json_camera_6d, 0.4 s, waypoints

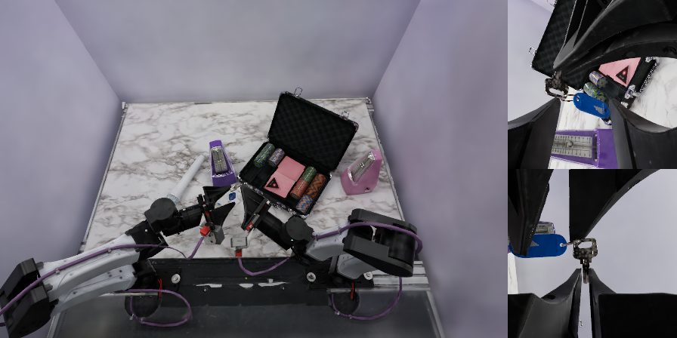R -31 61 752, -81 -58 10, 11 -32 -94, 7. L -69 83 765, 93 -29 23, 18 89 41, 52. Camera 905, -2 -50 -86
{"right": {"position": [-0.031, 0.061, 0.752], "rotation": [-0.580, 0.749, -0.321, 0.113, -0.316, -0.942], "gripper": 0.007}, "left": {"position": [-0.069, 0.083, 0.765], "rotation": [0.323, 0.340, -0.883, 0.178, 0.895, 0.409], "gripper": 0.052}}

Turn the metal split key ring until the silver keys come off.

{"right": {"position": [-0.031, 0.061, 0.754], "rotation": [-0.578, 0.749, -0.323, 0.108, -0.322, -0.941], "gripper": 0.000}, "left": {"position": [-0.072, 0.069, 0.755], "rotation": [0.335, 0.358, -0.872, 0.234, 0.864, 0.445], "gripper": 0.051}}
